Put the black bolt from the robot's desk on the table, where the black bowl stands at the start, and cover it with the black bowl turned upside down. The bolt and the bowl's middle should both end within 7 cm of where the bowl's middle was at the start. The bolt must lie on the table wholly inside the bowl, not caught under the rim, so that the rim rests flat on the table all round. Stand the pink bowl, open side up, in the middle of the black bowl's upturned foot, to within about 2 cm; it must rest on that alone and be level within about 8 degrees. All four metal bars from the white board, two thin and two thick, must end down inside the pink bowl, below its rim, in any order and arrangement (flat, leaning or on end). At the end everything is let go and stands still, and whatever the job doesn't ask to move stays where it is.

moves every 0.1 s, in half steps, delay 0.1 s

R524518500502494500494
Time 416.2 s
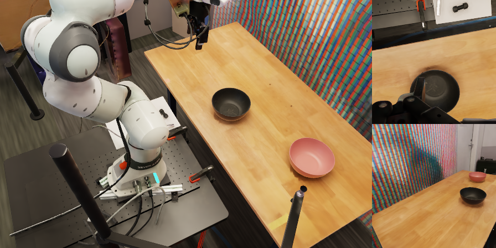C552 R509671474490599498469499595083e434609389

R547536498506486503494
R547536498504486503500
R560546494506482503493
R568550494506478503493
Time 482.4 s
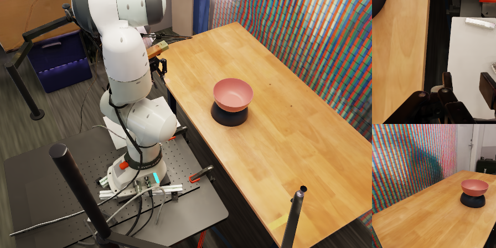C552 R472740490537588470420514441032e462603422

R410524480489454514500
R418524482491460515500
R434522484492470513500
R444520486494478511500
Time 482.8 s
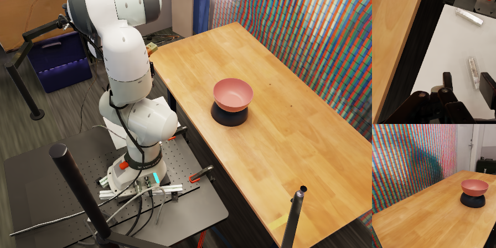C552 R461743488540588474435507424032e460603422

R451518489494482509500
R455516492496484510500
R459514493497486508500
R468510494499492508500
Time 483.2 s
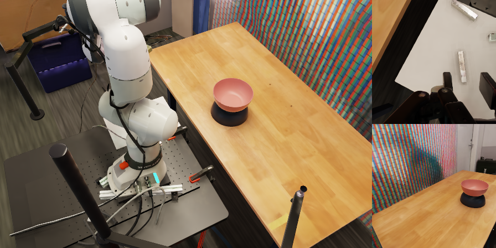C552 R456745487540588475443503418032e460603423

R472510495499492506500
R472510495499492506500
R470510495499492506500
R468512494499492506500
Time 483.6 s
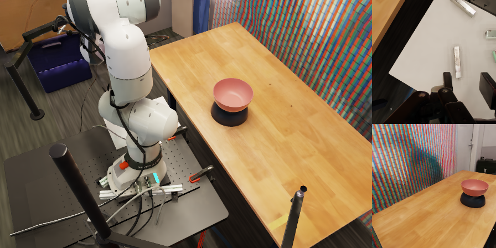C552 R454746486540588475446501416032e460603423

R474510496499494504500
R480508499
R486504500
R487504502
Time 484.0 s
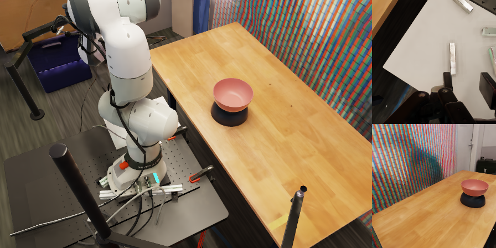C552 R452747485540588475448500415032e460604424

R489502502
R489502502
R489502502
R492502501
R496502499
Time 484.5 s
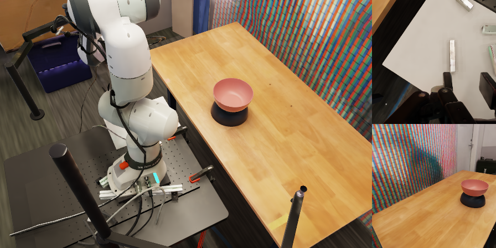C552 R451747486540589476449500414032e460604424

hold
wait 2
R512526492
R525550484
R538574478
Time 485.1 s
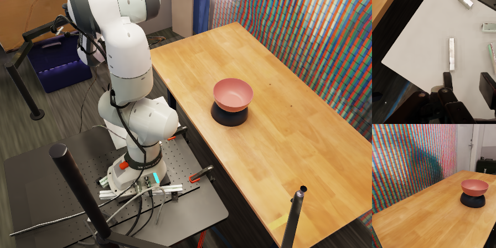C552 R451749485539589477449500414032e461604426

R549588474
R540574481
R533568483
R529562487
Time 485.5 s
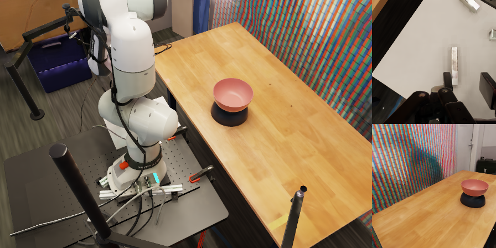C552 R457759481539589476449499414032e465607433

R526558488
R526556488
R522550490
R520544491
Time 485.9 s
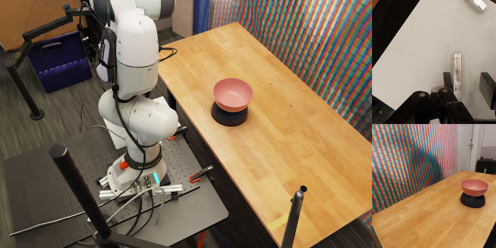C552 R460767480539589476449499414032e469610440

R517536493
R515530495
R513522498
R508518501
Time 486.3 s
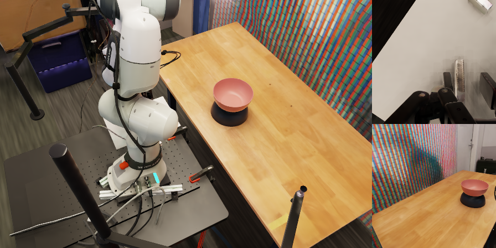C552 R462772478539589475449498414032e472612444

R506514503
R505510505
R505508507
R505506509
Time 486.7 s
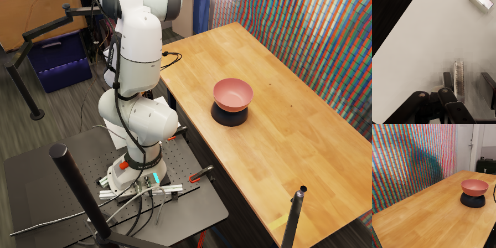C552 R462773477538589475448498414032e473613446

R505504509504498499468
R505504509504498499468
R505502509502500498471
R505502505502500498482
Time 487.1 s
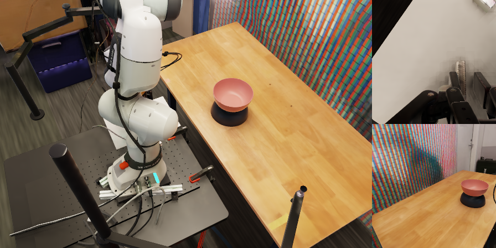C552 R462773478539589476449499414009e473613446

R503502505500500500491
R502502502500500500492
R502502502500500500492
hold
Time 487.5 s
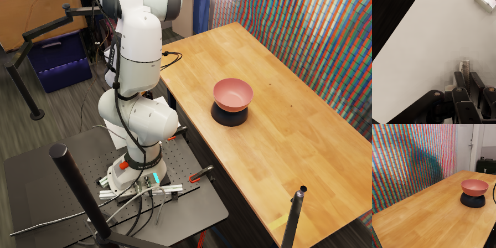C552 R463773478539589476449500414009e473613446

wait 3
R496486501
R493472503
R491454505
R487436504
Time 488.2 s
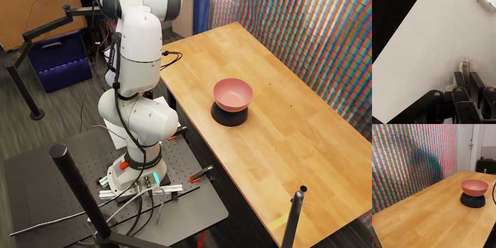C552 R462773479539589477449500414009e472612445

R489410504
R493390503
R503408496
R510432492499496494492
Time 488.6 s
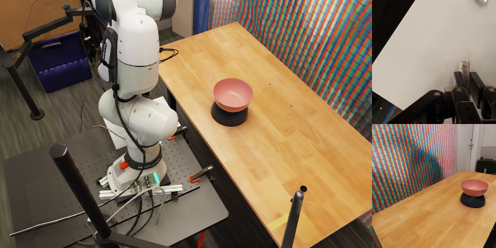C552 R458763483537590477448499415009e469609439

R515460482
R515476474
R511484473
R510484475
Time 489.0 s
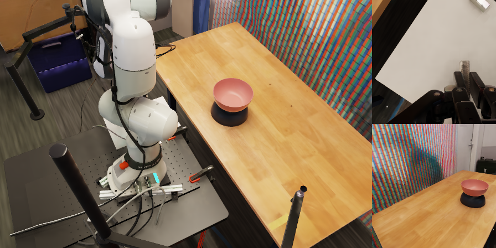C552 R459760482539589478449501414009e466606433

R509484483
R506486491
R503490496
R500496498
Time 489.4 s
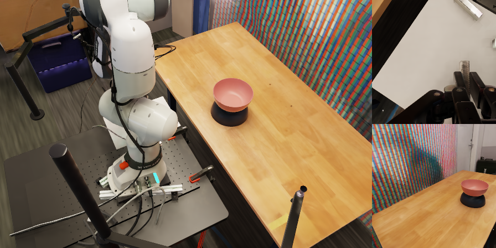C552 R460758480539589476449500414009e465605431

hold
hold
R498504502
R498504502
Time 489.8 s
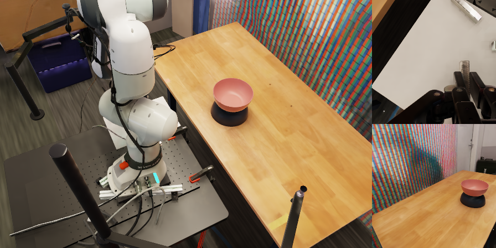C552 R460758480540589477449500414009e464605430

R498504502
R498504502
R498504502
R498504502
R498504502
R498504502
R497502504
R497502504
R497500506
R499500506
R499500504
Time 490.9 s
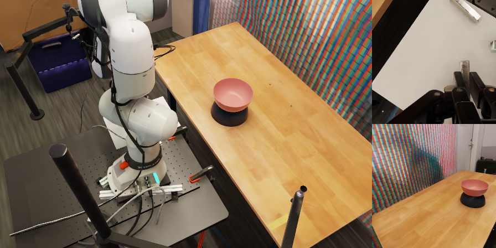C552 R460758480540589476449500414009e464605430

hold
hold
hold
R518474501502500502491
R534446502
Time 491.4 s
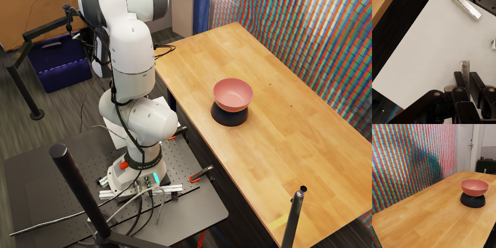C552 R460758480539589476449499414009e464605428

R571418502505500505491
R605398502508498503491
R621402495510498500491
R618412486509498497491
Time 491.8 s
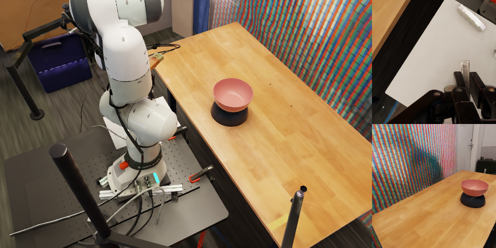C552 R470748483533591476448497415009e460603418

R607426482506498499491
R575448479
R572456480504498501491
R574458482
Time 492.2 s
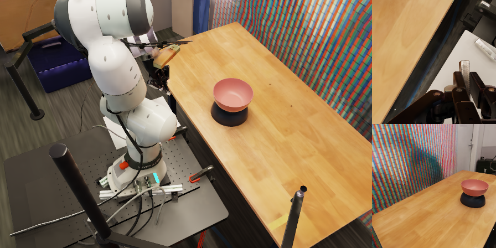C552 R483740483533592479448499414009e456601407

R584456484504498503491
R568464485
R572464484504500503491
R573466486
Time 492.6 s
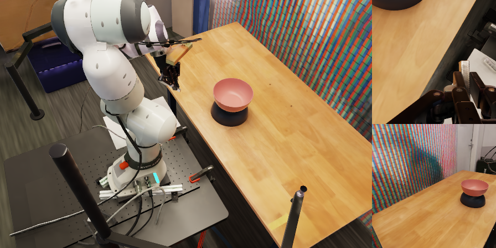C552 R495735483531593480448499414009e456601403

R583464488504498503492
R567470489
R572470496504498503491
R579472500
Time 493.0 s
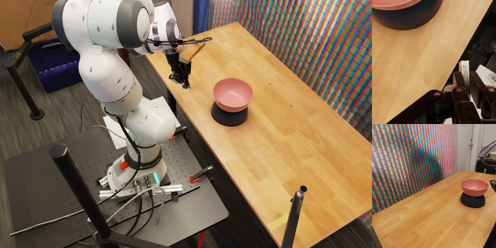C552 R505731482528594481448498415009e456601401

R591470504506496503491
R577476503
R581480504
R584486505502496500491
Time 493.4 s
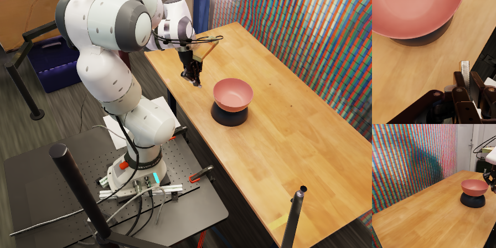C552 R516727482525595483447499415009e458601401

R594488506502496500491
R578494506
R582502506502496502491
R586508509
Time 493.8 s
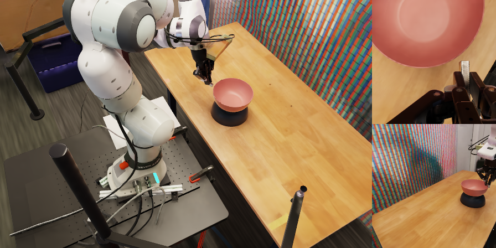C552 R528725481523596485447499415009e461601404

R596510509502496502491
R580510508
R579522510
R579534512500496500491
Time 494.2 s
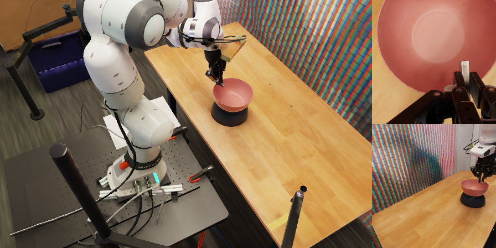C552 R540726482521597486447500415009e467601408

R585544511502496502491
R579560510
R570566508
R553566509500496500491
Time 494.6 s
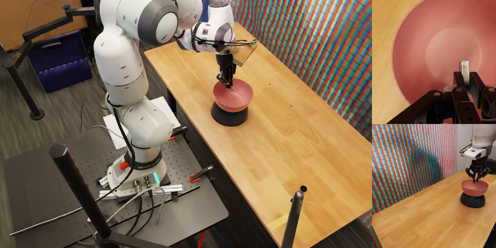C552 R550733482520597488447500415009e475602414

R535550510
R525542510
R517534509
R515530507
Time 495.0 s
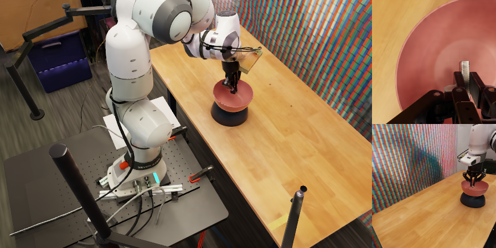C552 R554740482518598488447499415009e482604420

R511528506
R511526506
R509518506
R507518505
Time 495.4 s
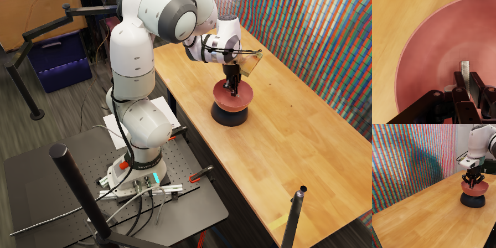C552 R555744482518598488448499414009e485605422

R507518505
R507520505
R505518505
R505512505
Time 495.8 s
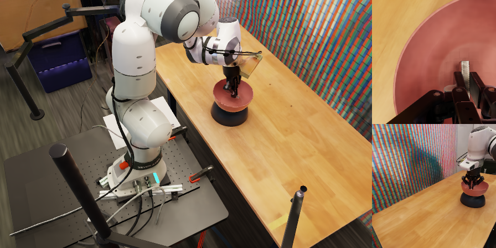C552 R555746483518598488449499414009e486606423

R505508505
R505504505
R506502503
R506502503
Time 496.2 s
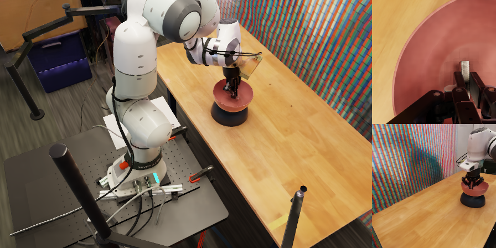C552 R555747483519597488449499414009e487606423

R504502503
hold
hold
hold
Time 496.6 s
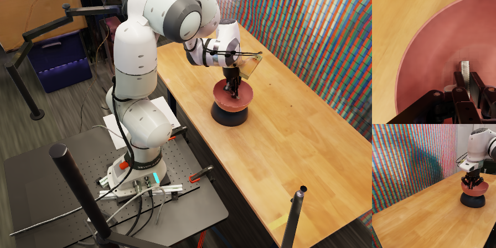C552 R556747483520597488448500414009e487606424

hold
hold
R500498500500500502514
R500498500500500502509
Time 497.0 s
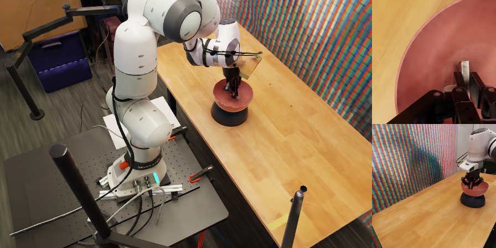C552 R556747483520597488448500414009e487606424

R500500500500500502509
hold
hold
hold
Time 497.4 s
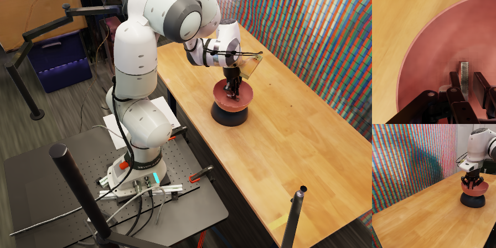C552 R556747483520597488448500414018e487606424

hold
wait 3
R492478499
R488456498
R470430495498498498500
